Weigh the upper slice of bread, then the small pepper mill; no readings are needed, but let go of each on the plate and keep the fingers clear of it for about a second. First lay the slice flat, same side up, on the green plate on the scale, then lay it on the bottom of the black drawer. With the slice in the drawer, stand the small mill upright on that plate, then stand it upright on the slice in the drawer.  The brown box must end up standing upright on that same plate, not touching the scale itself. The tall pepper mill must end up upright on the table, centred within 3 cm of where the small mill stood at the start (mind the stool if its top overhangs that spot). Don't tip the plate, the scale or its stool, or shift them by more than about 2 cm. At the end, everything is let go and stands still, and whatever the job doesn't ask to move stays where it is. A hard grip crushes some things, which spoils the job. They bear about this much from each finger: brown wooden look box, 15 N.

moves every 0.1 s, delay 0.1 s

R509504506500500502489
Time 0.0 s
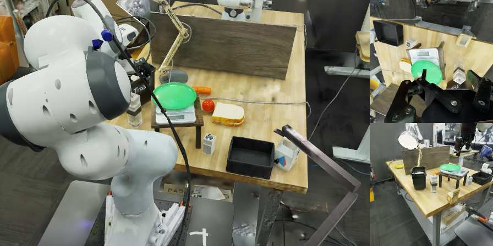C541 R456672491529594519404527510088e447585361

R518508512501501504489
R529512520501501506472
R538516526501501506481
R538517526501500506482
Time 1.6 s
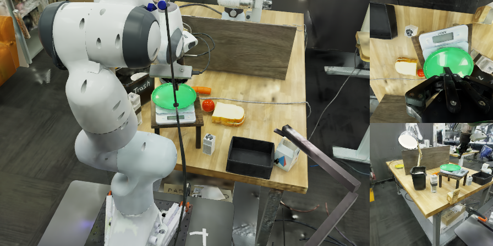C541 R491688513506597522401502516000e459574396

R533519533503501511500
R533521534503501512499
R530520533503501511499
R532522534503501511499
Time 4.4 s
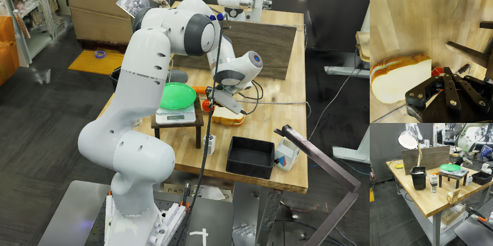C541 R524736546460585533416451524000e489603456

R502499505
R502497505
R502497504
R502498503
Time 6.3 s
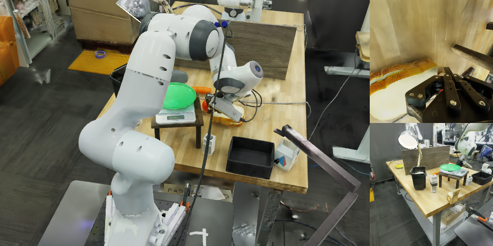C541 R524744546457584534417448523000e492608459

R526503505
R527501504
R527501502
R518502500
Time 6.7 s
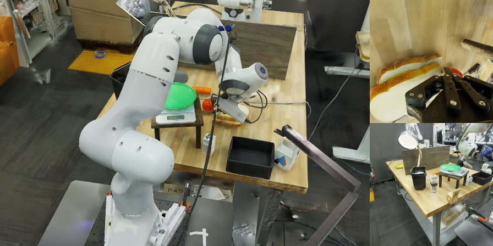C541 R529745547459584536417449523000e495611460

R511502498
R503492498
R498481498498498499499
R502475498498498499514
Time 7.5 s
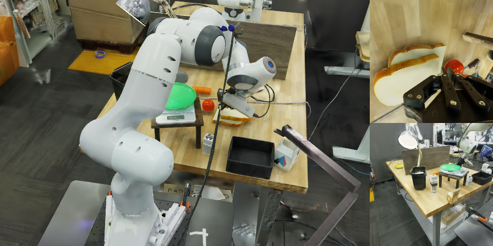C541 R537739549459584536416450520014e497612459

R534493495498499501525
R537498497497498501519
R534501499497497501518
R539502500498497500528
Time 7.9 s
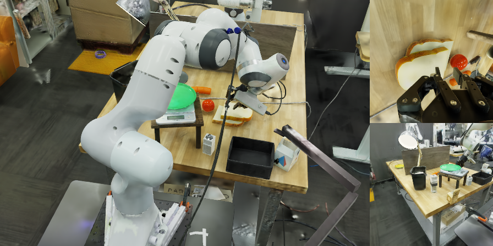C541 R547736547458584535415450517040e501614457

R543502501498497500520
R538501501498497500519
R536505501498497500522
R534510502498498500513
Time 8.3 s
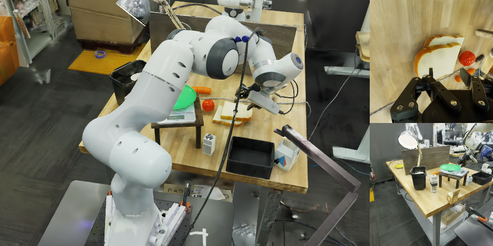C541 R559735546456583534415450514063e507621457

R523510502498498500512
R516517502
R509520502
R506521502
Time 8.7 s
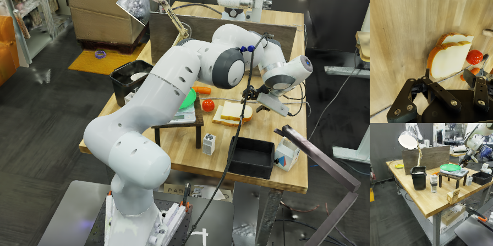C541 R566738546456583533415450513076e512628457

R504519502
R503513501
R502510501
R500507502
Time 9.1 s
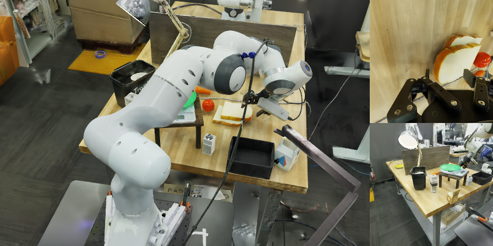C541 R567744546456584532415450513076e513633458

R499507502
R498508502
R499509502
R499508501
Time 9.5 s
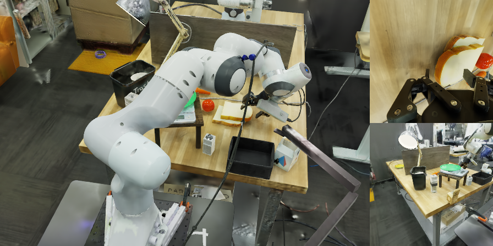C541 R566747547455583532415449513076e513634459

R501506501
R502503502
R502501502
R502500502
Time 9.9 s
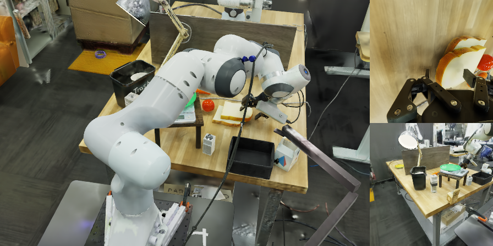C541 R566748546455583532415449513076e514636459

R502501502
R502501501
R502501501
R502501501
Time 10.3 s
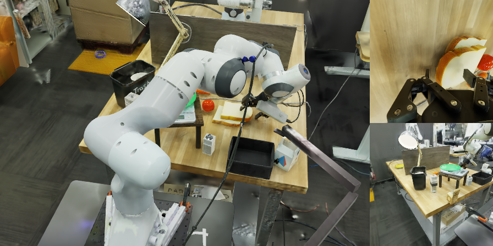C541 R566748547455583531415449512076e514636459

hold
hold
hold
hold
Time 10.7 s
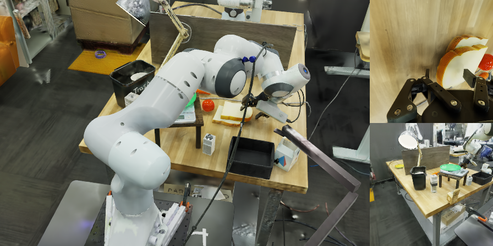C541 R566748547456584532414450513076e514636459

hold
R497501502499503500500
R494502504500505500500
R489502505500506500500
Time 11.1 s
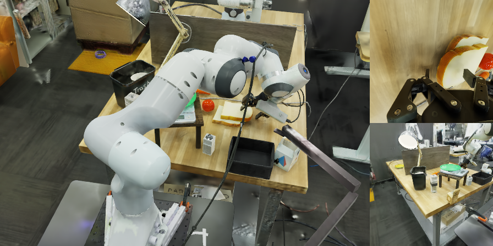C541 R567748547456584532415450514076e514636459

R485502504500507500500
R480500503500505501500
R477497502500503501500
R479496499
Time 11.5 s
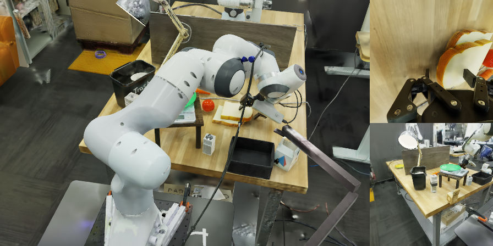C541 R565750550458584534415451519076e513635459

R482496497
R486496495
R489496495
R490496495
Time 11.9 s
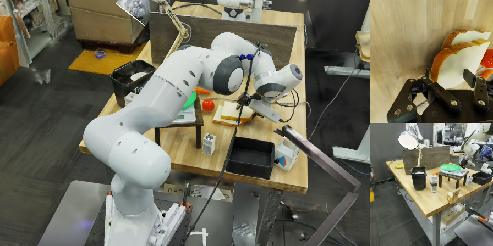C541 R563750551459585534415451519076e512634460

R490496495
R497494493500501501478
R504492490500500500478
R508477490500500500462
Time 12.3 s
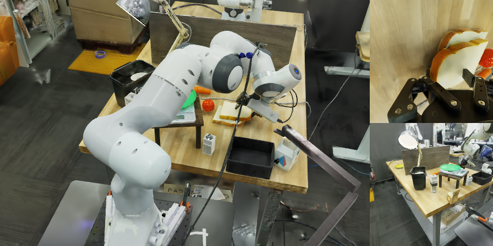C541 R561749551458584535416450520068e511632460

R508463491500500500472
R497450493500499501471
R486442494499499502480
R472445495498499503485
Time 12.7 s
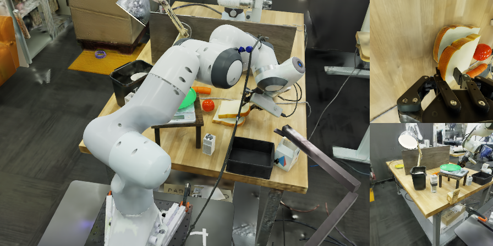C541 R564742551461584537415452520035e510628459

R463451495497498502494
R459463495496498502476
R460473494496498502480
R473486492496499501483
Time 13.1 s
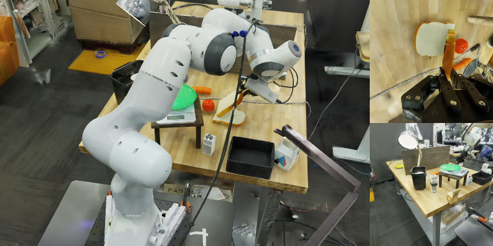C541 R555724553459583537415450519016e504615456

R486495490497499501486
R497501490497500500486
R502503491497500500486
R503503493
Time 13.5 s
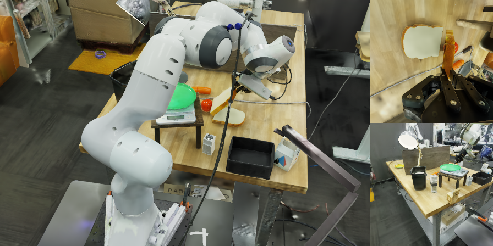C541 R549721553458583536416449519014e501610455

R504502495
R504501496
R503500498
R502499499
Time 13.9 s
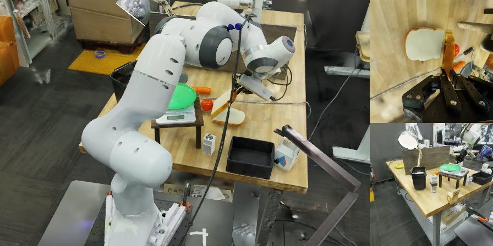C541 R550722551458584535416450520014e501610455

hold
hold
R499499502
R499499502
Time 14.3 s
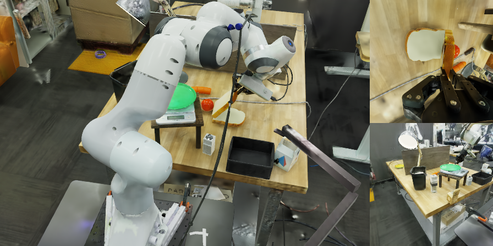C541 R551722551459584534416450521013e501610455

R499499502
R499499502
hold
hold
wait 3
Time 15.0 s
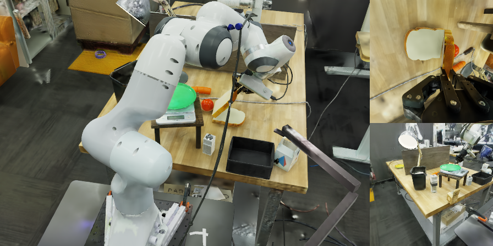C541 R550721551458584534416450520013e501610455

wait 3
R501494500
R501486500
R499468498501500501490
R497452495502500503490
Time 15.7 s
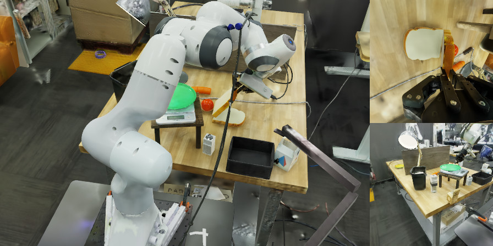C541 R550720552458584534416450520013e501609454

R493439488503500507490
R490433483503501510490
R486433480504501512490
R482436479504501512490
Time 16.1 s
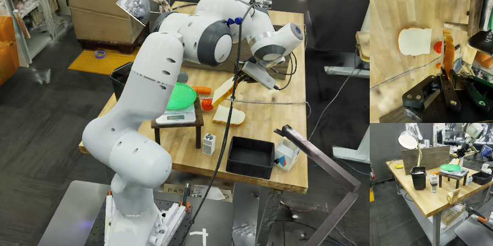C541 R549704550452580535419444519013e500604450

R472443478506502516490
R463449478507503520490
R455463476508503521490
R453474475508503520490
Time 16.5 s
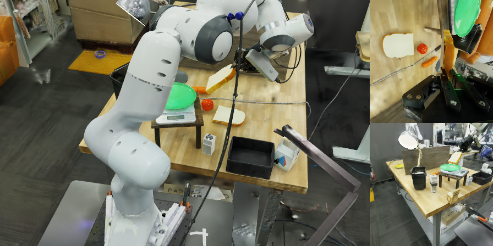C541 R543687544440570538429431517013e500598443

R459485478507503516490
R457493477506502513490
R456498476506502511490
R458500477506502509490
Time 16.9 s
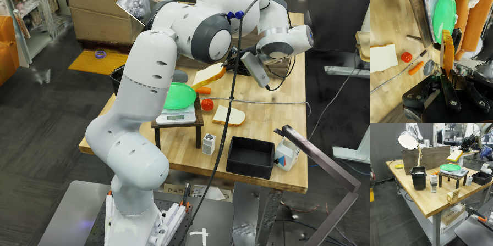C541 R533683538430558541442420515012e498593437

R456501475507502508490
R457501474507503508490
R459500475507503508490
R471498481506503505490
